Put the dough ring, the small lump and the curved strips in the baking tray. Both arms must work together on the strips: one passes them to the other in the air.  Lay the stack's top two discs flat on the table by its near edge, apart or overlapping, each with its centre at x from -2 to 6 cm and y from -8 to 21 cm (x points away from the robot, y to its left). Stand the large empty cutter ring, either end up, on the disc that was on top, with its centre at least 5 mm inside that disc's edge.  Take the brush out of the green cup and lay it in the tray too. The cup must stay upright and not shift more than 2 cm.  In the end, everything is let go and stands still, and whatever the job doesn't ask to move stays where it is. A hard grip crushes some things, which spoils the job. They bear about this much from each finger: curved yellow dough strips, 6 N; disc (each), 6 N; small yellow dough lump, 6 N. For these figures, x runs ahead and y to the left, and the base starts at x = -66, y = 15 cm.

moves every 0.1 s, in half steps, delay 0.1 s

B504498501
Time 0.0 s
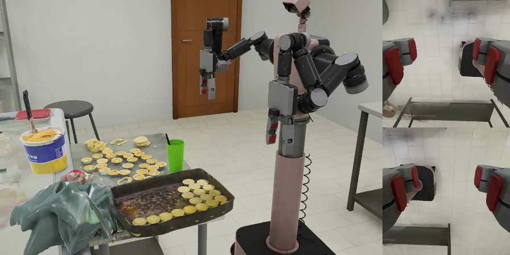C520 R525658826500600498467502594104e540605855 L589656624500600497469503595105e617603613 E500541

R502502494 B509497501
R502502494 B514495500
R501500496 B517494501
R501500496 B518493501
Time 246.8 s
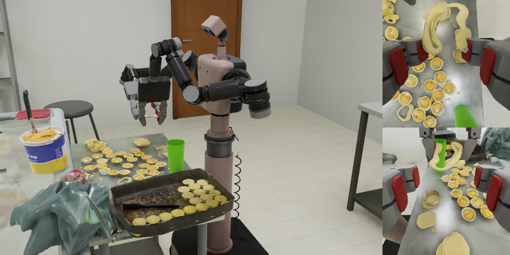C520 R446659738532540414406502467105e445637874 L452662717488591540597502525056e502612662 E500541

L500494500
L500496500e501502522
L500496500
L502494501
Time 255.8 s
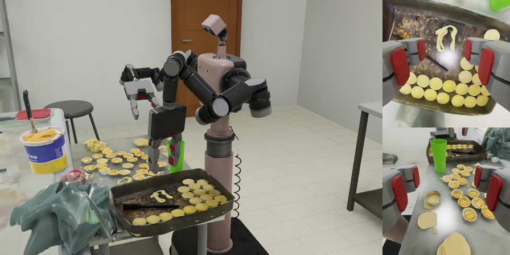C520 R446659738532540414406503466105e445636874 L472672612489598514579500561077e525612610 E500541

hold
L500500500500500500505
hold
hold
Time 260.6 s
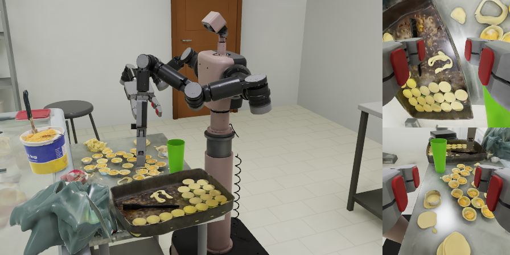C520 R446659739532541414406502466105e446636874 L448676630497596473494527596076e503606647 E500541

Re492506504
Re492504504
Re492504504
L498502499e500500500
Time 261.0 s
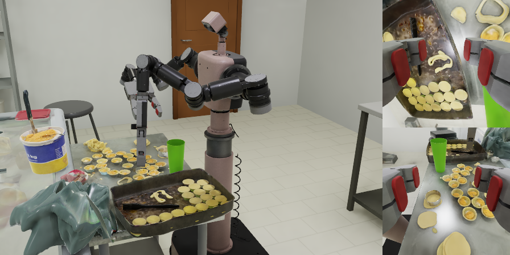C520 R446660739532541414406503466105e446636874 L448676630497596473494527596076e503606648 E500541

L493504495497494503500e499506502
L488508492493486508500e499514502
L482514490490482511500e497522503
L478518490488478515500e497526508
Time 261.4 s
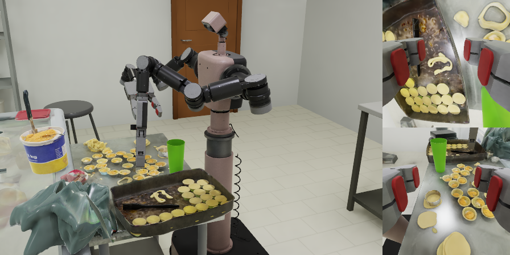C520 R446660739532541414406503466105e446636874 L446677629495595469486530594075e503607648 E500541

L473520493488476517500e497530509
L469524498486474521500e498532512
L465524503487472525505e499536510
L464526511490474528500e500540513
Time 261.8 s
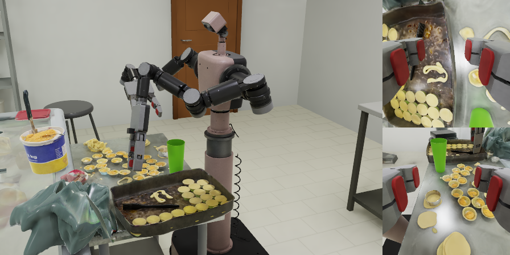C520 R446660739532541414406503466105e446636874 L440681628489590459463535586077e502614650 E500541

L464526519492476529500e502542513
L463528527496478530500e503540516
L464528536498480531500e504540514
L468528542502482530505e505536517
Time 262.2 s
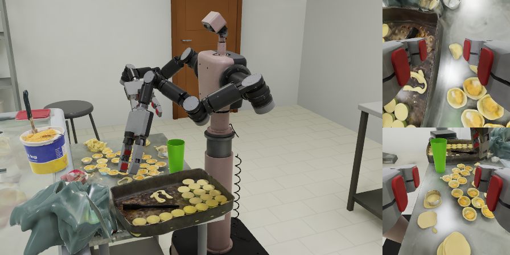C520 R446660739532541414406503466105e446636874 L432687632477584452440527575075e503623652 E500541

L473524548505484527500e505534515
L477524547506486525500e505530517
L480520546505488523500e505526515
L486516540507492517500e504522512
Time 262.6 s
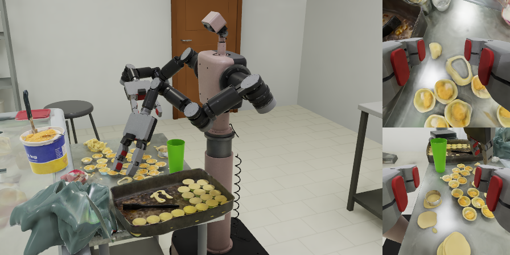C520 R446660739532541414406503466105e446636874 L427692642466580451427511568075e504630654 E500541

L489512530506494513500e504516508
L494508517504496508500e502508505
L498500506e501502503
hold
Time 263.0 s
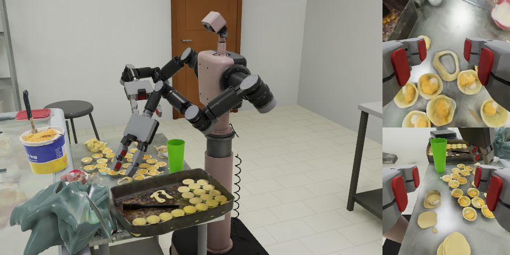C520 R446660739532541414406503466105e446636874 L425694647462579453424503565076e504633656 E500541

hold
hold
hold
hold
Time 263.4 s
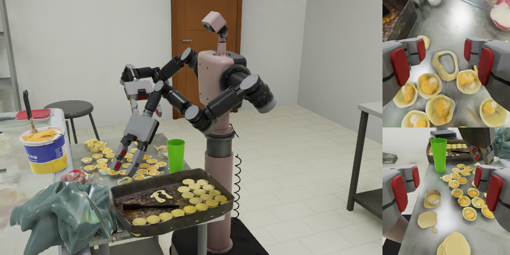C520 R446660739532541414406503466105e446636874 L425694647461579453424502565075e504633656 E500541

L500500500500500500505
hold
hold
hold
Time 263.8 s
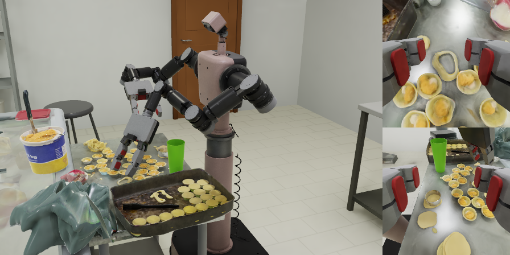C520 R446660739532541414406503466105e446636874 L425694647461579453424502565077e504633656 E500541

hold
L500500500500500500505
L497502503e501502498
L490506509505506504500e505512485
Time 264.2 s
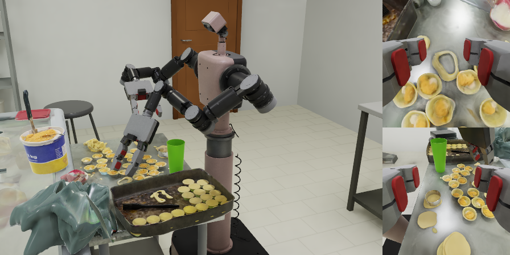C520 R446660739532541414406503466105e446636874 L424694647462579453424502565076e505634655 E500541

L484510516512512508500e514526467
L481512519516514510500e520534456
L481506523519516513505e526538450
L481494523519518517500e534542444
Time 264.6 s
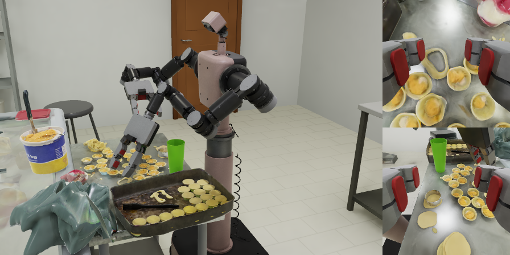C520 R446660739532541414406503466105e446636874 L421696652452580464431491571076e508638649 E500541

L485484518519516519500e539542442
L492474516519516519500e541536442
L498466512517514519500e542532447
L502462507513512517505e539526456
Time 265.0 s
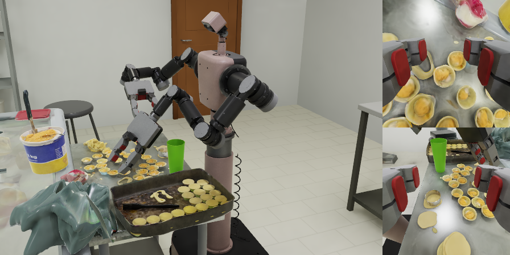C520 R446660739532541414406503466105e446636874 L417691657438576482443471577076e515646638 E500541

L502466505510510514500e531518466
L502480501506506508500e520510479
L501492498e507504492
L500498500
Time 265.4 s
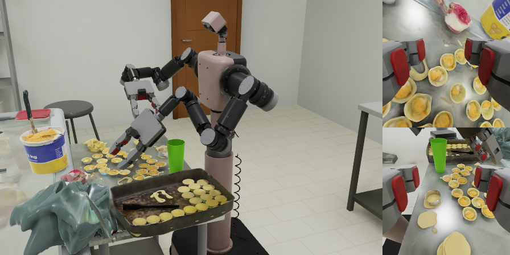C520 R446660739532541414406503466105e446636874 L418685657430571490450462578075e521650632 E500541

hold
hold
hold
hold
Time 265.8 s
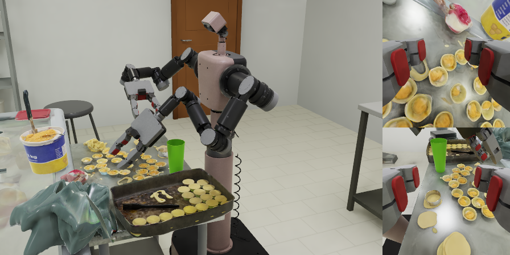C520 R446660739532541414406503466105e446636874 L418685657430571490450462578077e521650632 E500541

hold
L500500500500500500505
hold
hold
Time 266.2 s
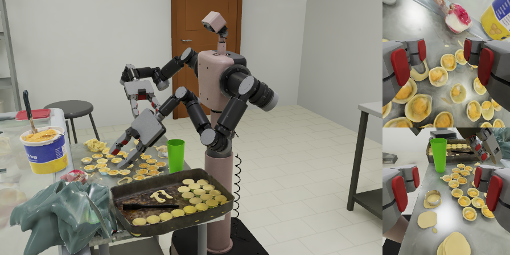C520 R446660739532541414406503466105e446636874 L418685657430571490450462578076e521650632 E500541

hold
hold
L500500500500500500505
hold
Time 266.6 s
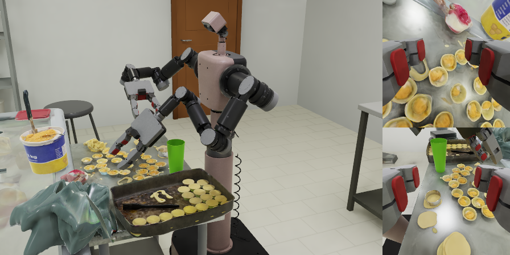C520 R446660739532541414406503466105e446636874 L418685657430571490450462578076e521650632 E500541

hold
hold
hold
L500498500500500500505
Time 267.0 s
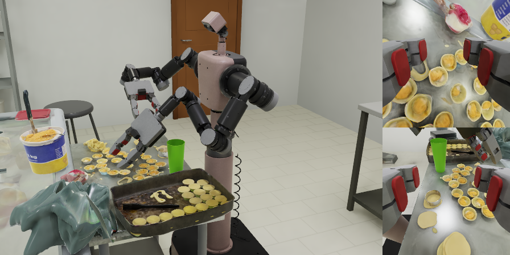C520 R446660739532541414406503466105e446636874 L418685657430571490450462578075e521650632 E500541

hold
hold
hold
hold
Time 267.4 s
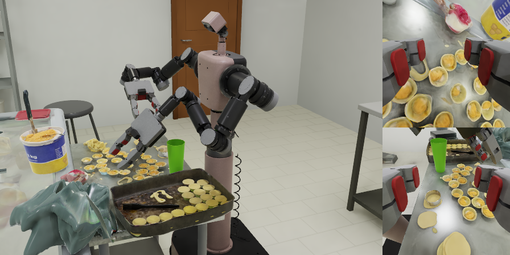C520 R446660739532541414406503466105e446636874 L418685657430571490450462578075e521650632 E500541

L500500500500500500505
hold
hold
hold
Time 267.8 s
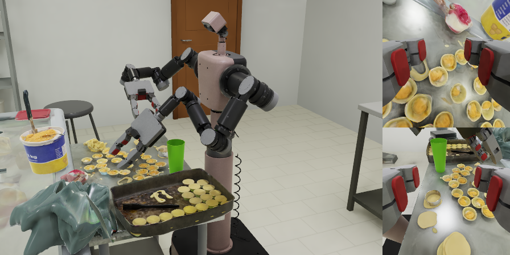C520 R446660739532541414406503466105e446636874 L418685657430571490450462578077e521650632 E500541

hold
hold
hold
hold
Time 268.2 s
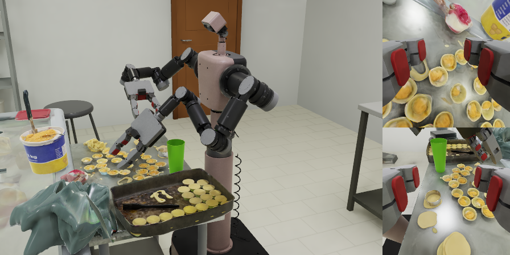C520 R446660739532541414406503466105e446636874 L418685657430571490450462578076e521650632 E500541

hold
hold
hold
hold
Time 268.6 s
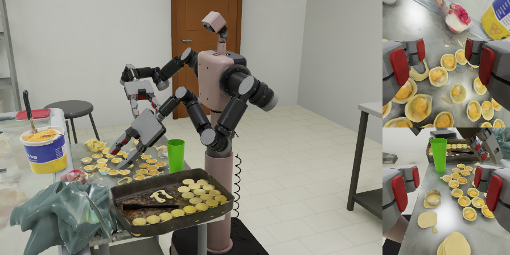C520 R446660739532541414406503466105e446636874 L418685657430571490450462578077e521650632 E500541

hold
hold
hold
hold
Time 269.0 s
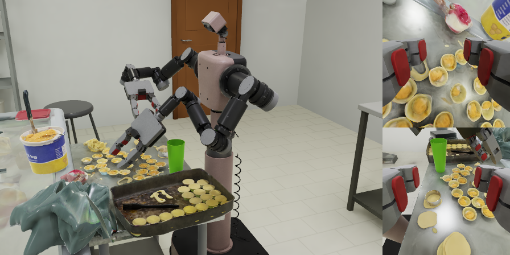C520 R446660739532541414406503466105e446636874 L418685657430571490450462578076e521650632 E500541

hold
hold
L500498500500500500505
hold
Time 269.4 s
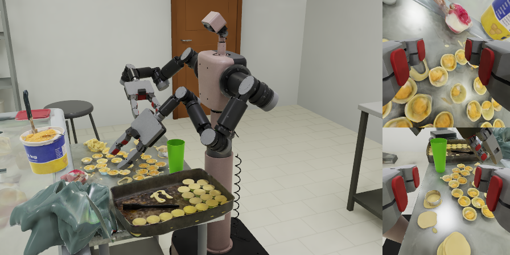C520 R446660739532541414406503466105e446636874 L418685657430571490450462578076e521650632 E500541

hold
hold
hold
L500500500500500500505
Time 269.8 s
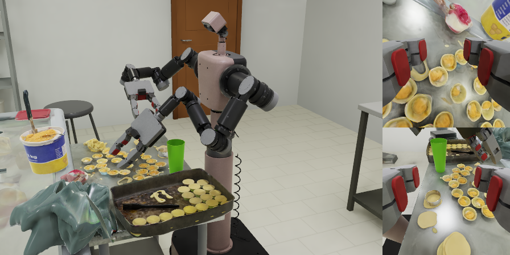C520 R446660739532541414406503466105e446636874 L418685657430571490450462578076e521650632 E500541

hold
hold
hold
hold
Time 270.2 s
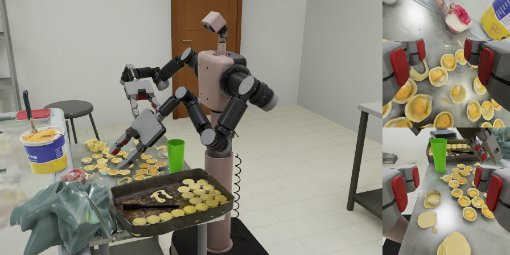C520 R446660739532541414406503466105e446636874 L418685657430571490450462578075e521650632 E500541

hold
hold
hold
hold
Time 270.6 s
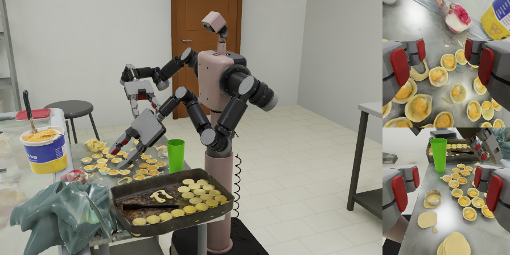C520 R446660739532541414406503466105e446636874 L418685657430571490450462578078e521650632 E500541

hold
L500500500500500500505
hold
hold
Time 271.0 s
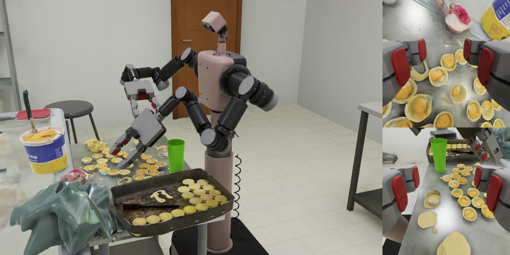C520 R446660739532541414406503466105e446636874 L418685657430571490450462578076e521650632 E500541

hold
hold
hold
hold
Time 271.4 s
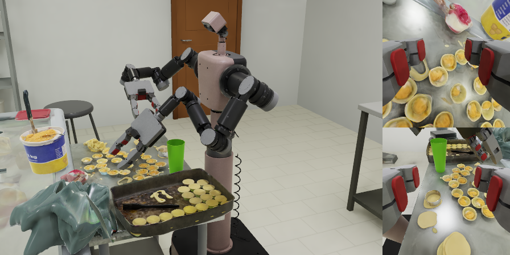C520 R446660739532541414406503466105e446636874 L418685657430571490450462578076e521650632 E500541

hold
hold
L503510499
L503522499500498500507
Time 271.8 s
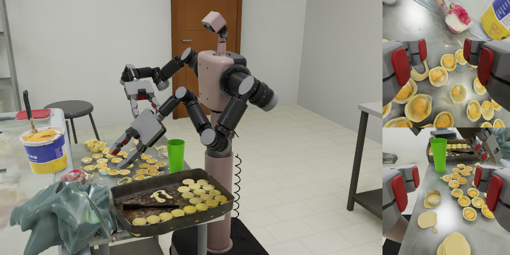C520 R446660739532541414406503466105e446636874 L418685657430571490450462578076e521651632 E500541

L503530499e518538527
L502520501e515538535
L503522503502500501505
L500526500
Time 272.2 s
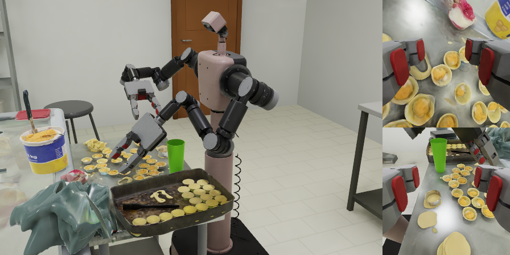C520 R446660739532541414406503466105e446636874 L418690657430571490450461577080e524657636 E500541

L503530499e519528526
L503530499e518532534
L504528501
L502524501
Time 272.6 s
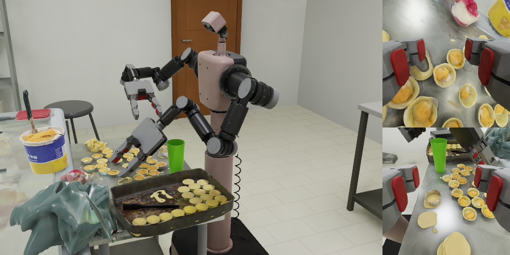C520 R446660739532541414406503466105e446636874 L418696657430570490450461578080e528662639 E500541

L500522500
L493516495e506514525
L486510491e501510528
L481506489
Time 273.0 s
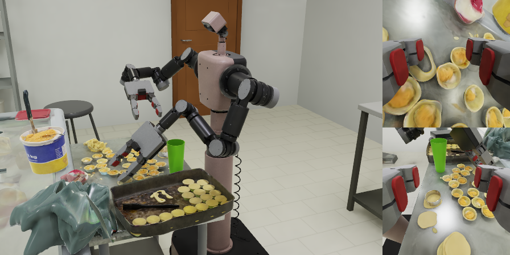C520 R446660739532541414406503466105e446636874 L417699656430570490450462578080e530664641 E500541

L477500486
L479498486
L479498486
L477500486e488492509
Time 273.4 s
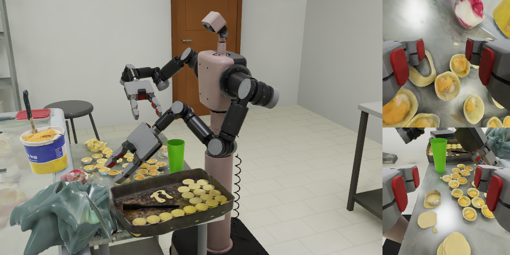C520 R446660739532541414406503466105e446636874 L413700654430570490450461577080e529663642 E500541

L481500487e488492509
L481500489
L477498488
L479498486
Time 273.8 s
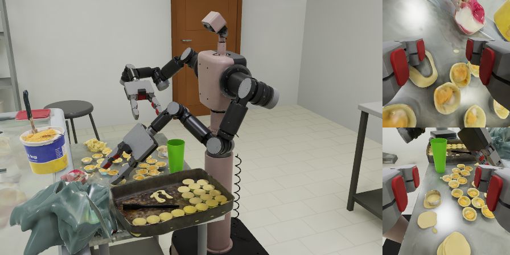C520 R446660739532541414406503466105e446636874 L408700651430570489450461577080e527662642 E500541

L479500486
L477500486
L481500489
L481498489
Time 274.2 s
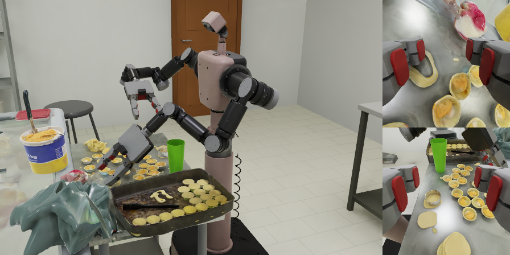C520 R446660739532541414406503466105e446636874 L404700648430570489450462577080e525659641 E500541

L479498486
L481500487
L490500492
L493478495
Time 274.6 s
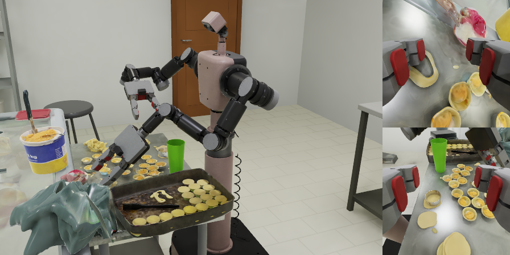C520 R446660739532541414406503466105e446636874 L400700646430570489450462577080e523657641 E500541

L489456494
L492450497
L498452499
L498472499
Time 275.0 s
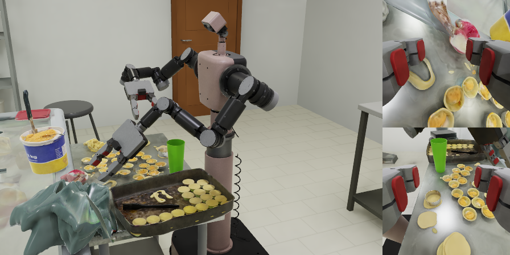C520 R446660739532541414406503466105e446636874 L399692645430571489449462577080e520653640 E500541

L498490499
hold
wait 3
L502506505497498497500e493494508
L510526514493496489500e480486521
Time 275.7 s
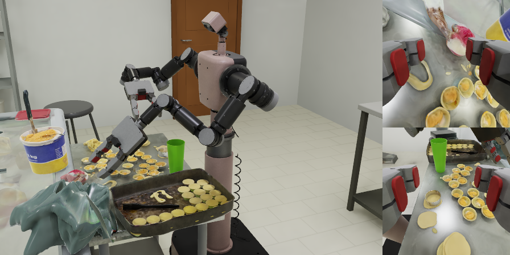C520 R446660739532541414406503466105e446636874 L398690645430570489449462578080e518651641 E500541

L520540522488492481500e470476536
L528536516478486479500e461464552
L531514502466482482500e459456562
L530482487460480488500e462452567
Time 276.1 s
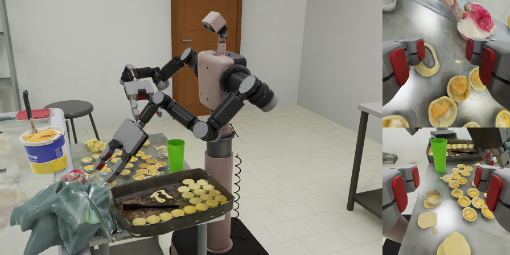C520 R447660738532541414406503466105e446636873 L404698648442577474439480576080e512646649 E500541

L522442474458478500500e468450565
L515418469459478507500e475454559
L510416472465482509500e483460549
L505440485480490508500e491476531
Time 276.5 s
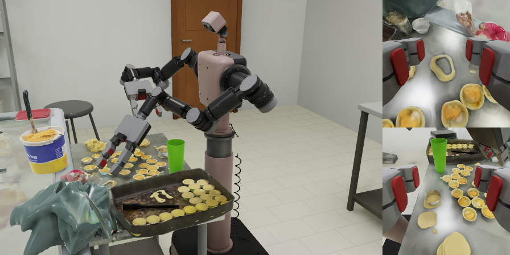C520 R447660738532541414406503466105e446636873 L409687642450566444427502568080e506637661 E500541

L501474496492498504500e497492509
L500494500
hold
hold
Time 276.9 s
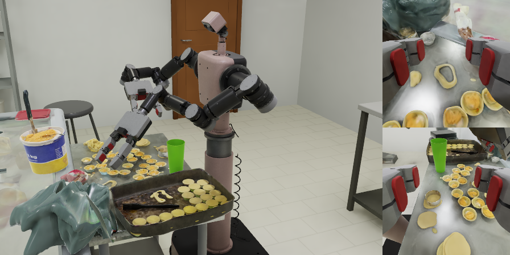C520 R446660738532541414406503466105e446636873 L409681641449560439425504566080e505634665 E500541

hold
L497526497500498500500e502508505
L492586493502496501500e513532511
L497632490e522550516
L506616494e521542514
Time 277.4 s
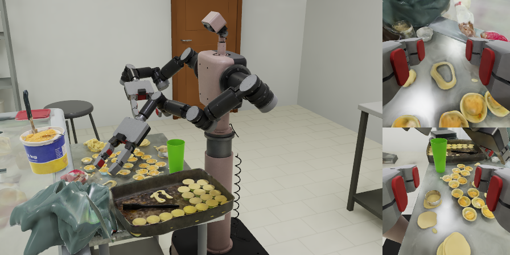C520 R446660738532541414406503466105e446636873 L408692640449560438424503565080e506637666 E500541

L507554498e510518508
L502510501
hold
hold
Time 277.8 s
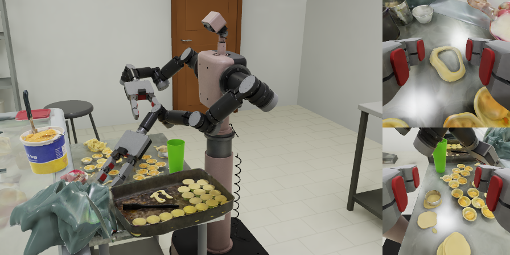C520 R447660738532541414406503466105e446636873 L409704639451561438423504564080e509643667 E500541

hold
L500498500498500499500
L501500498
hold
L500502500e509512518
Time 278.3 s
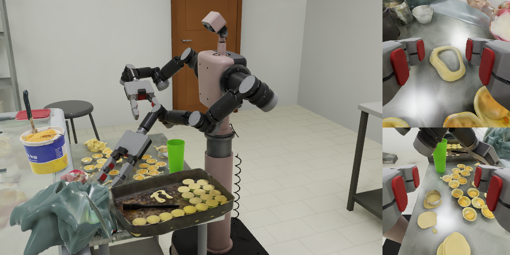C520 R447660738532541414406503466105e446636873 L409704639451561438424504564080e509643667 E500541

L500502500e512516521
L503510503
L502506501
hold
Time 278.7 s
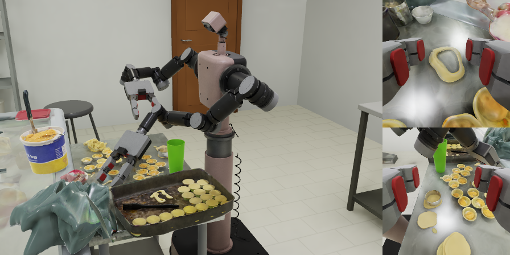C520 R447660738532541414406503466105e446636873 L409704639451560437423504564080e510645670 E500541

L500504500e507508515
Le509508518
L503508503
L502504501
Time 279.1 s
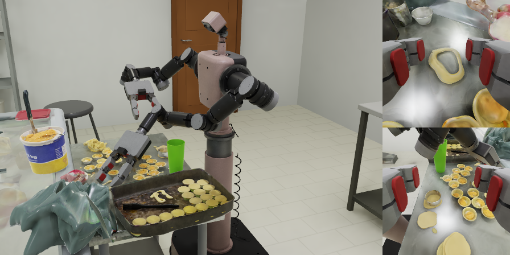C520 R447660738532541414406503466105e446636873 L409704639450560437423503564080e511646671 E500541

L500504500
hold
L500502500
L502504501
